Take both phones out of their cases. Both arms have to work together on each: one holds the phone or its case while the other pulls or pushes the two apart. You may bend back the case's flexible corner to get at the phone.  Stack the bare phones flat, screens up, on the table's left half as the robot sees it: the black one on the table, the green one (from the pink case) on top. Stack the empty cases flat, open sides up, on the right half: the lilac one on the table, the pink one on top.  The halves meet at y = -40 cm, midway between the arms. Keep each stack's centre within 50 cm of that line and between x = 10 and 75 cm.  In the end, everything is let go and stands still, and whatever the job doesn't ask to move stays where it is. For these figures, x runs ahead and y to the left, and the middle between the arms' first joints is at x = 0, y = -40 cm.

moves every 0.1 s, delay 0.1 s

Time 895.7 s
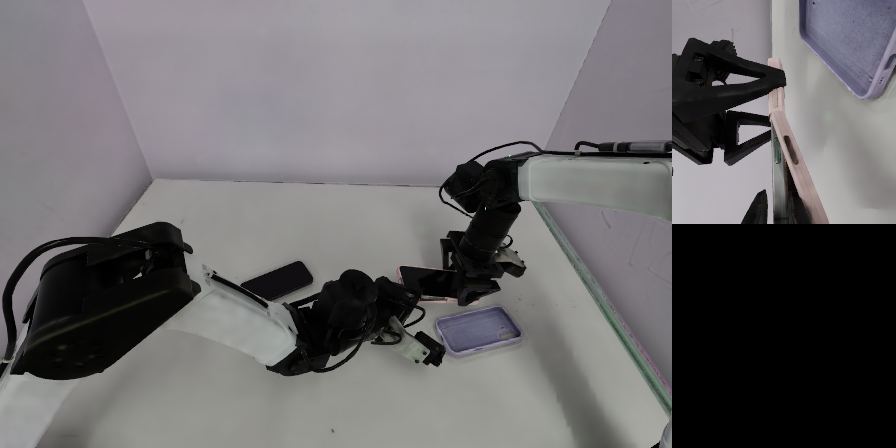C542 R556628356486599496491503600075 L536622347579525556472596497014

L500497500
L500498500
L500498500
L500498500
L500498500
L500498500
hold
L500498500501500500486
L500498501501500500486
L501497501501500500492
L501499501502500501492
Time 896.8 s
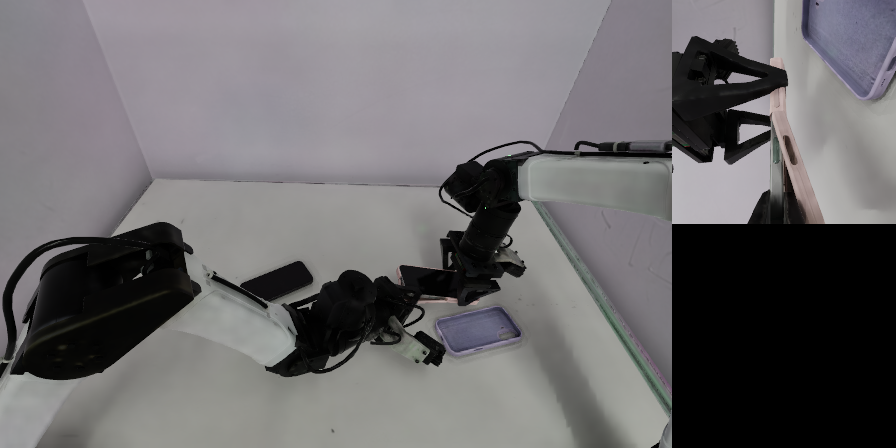C542 R556628356485599495491503599075 L536622347579524556474596496008

L501499500502500502492
L503492500500500506493
L505485501498499510493
L506481501496498514493
L505478502495497516493
R497497498 L503478500495496517493
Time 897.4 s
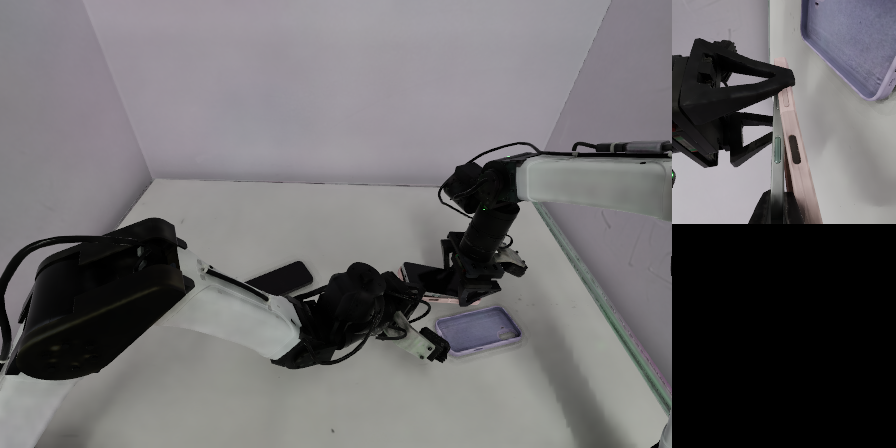C542 R557629356488599496491503600075 L538620347577530556468594495008

R496497498 L503478500495496516493
R496497498500500503490 L502479499496496516493
R495497497500500504490 L502479499497496516493
R494497497499500504490 L502480498498496516493
R494497497499500504490 L502480498499496516493
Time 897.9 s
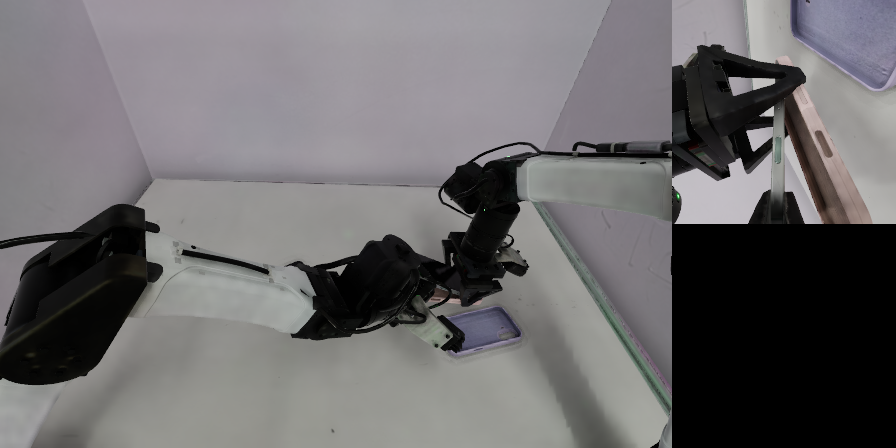C542 R557629356489599496491503600075 L541614348569545556451587491008

R496497498 L498481498500496511493
R498498499 L495481498501496506493
R501498501 L487478498501495502493
R502499501 L480472498501495500493
R503499501 L469466498501496500493
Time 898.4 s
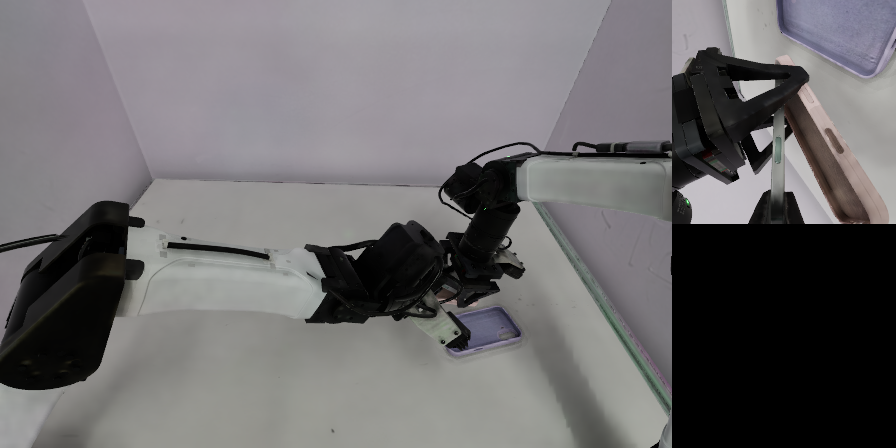C542 R555628355484598494490505599075 L541611346562554557441580490008

R505499502502501497490 L463462498501497499493
R510500504503501496490 L463460499501497498493
R512501506503501495490 L473464500501498497493
R511503507503501496490 L477469501500498497493
R507503506502500497490 L480475502500499497493
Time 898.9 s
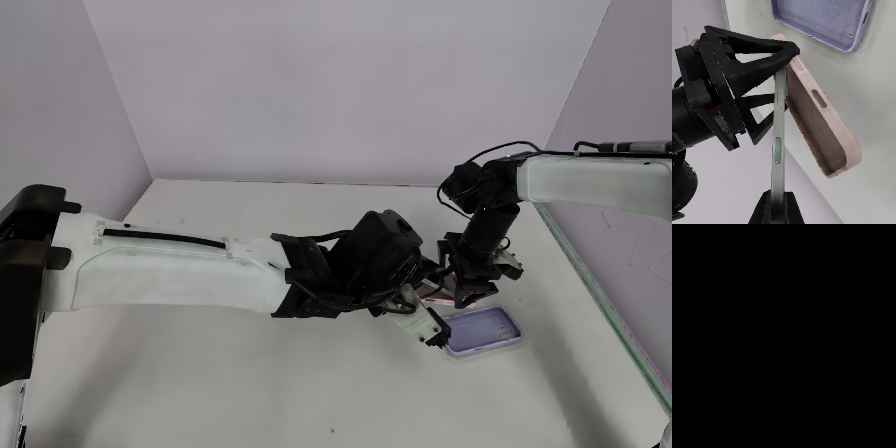C542 R554627354483598494490505599075 L531605344561555558439579490008

R504503504 L479479501
R502502502 L480478501499499497493
R500502501 L483475501499499496493
L485474501500500496493
R500502500 L486475501500500496493
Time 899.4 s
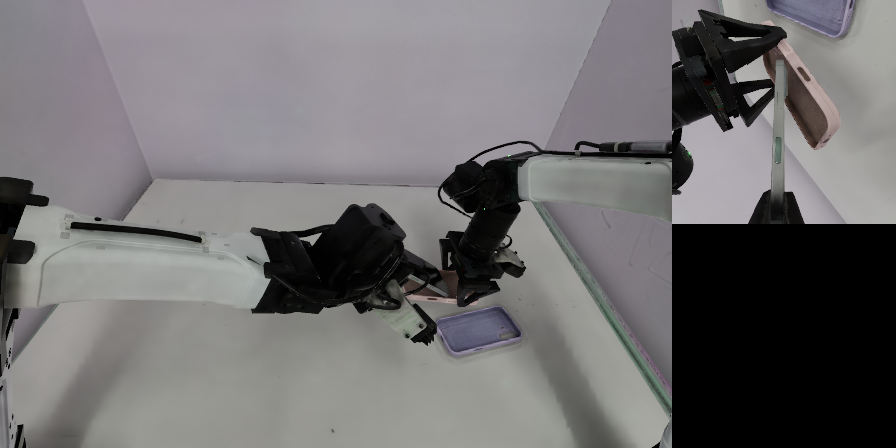C542 R555628355486599496491503600075 L526603344560555558438578489008

L485477501499500496493
R500502499 L487479501499499496493
R499502499 L489480501499499496493
R499502499 L492481500500499496493
R499502499 L493482500500499496493
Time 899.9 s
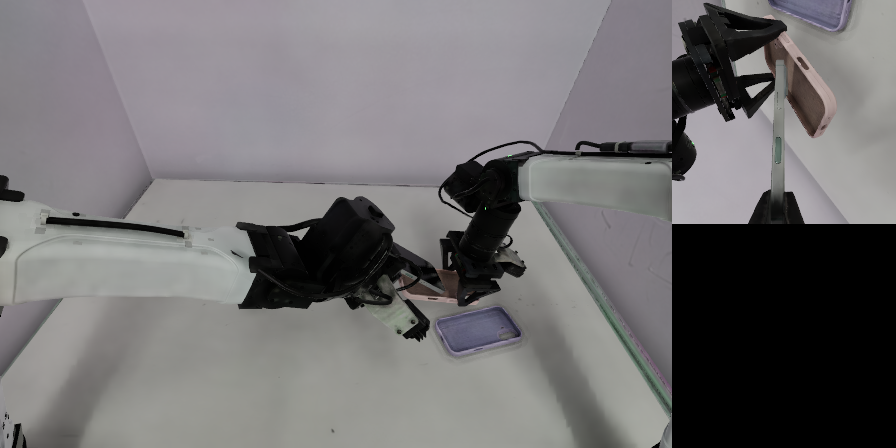C542 R555628355486599496490503599075 L524602344561555557439578489008

R499502499 L493482500500499497493
R499502499 L494481501500499496493
R499502499 L495481501500499496493
R499502499 L496486502500499497493
R499502499 L498496501
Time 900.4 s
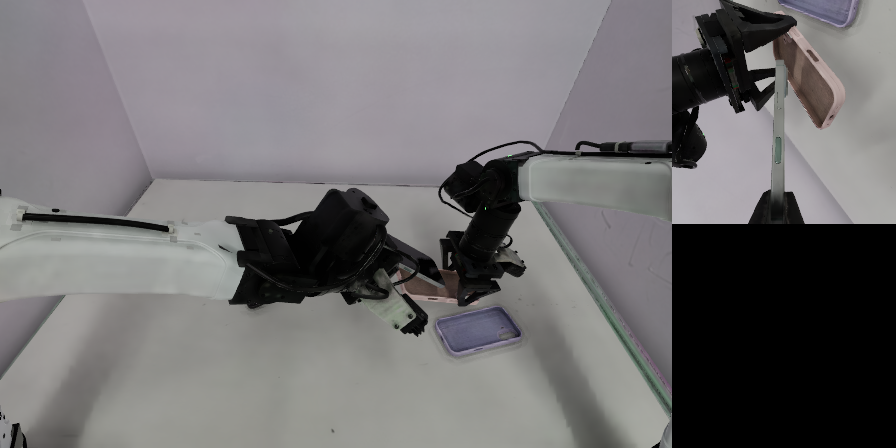C542 R555628355486599496490503599075 L522597344562553558441580490008

L500505500
L501508499
L501507500
L501506500
L502506500
